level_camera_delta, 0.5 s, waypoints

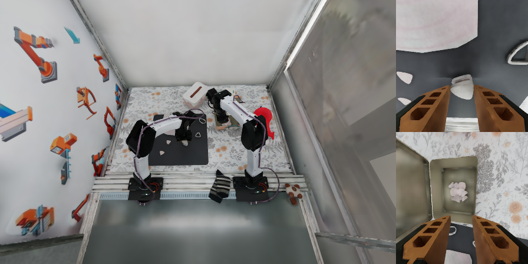R 148 820 552, 27 94 21, 10 19 -98, 34. L -103 919 441, -1 100 -1, 100 1 2, 37. Camera 954, -1 88 48, 100 2 0

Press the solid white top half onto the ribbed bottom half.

R500500500500500500499 L532476437500500499494
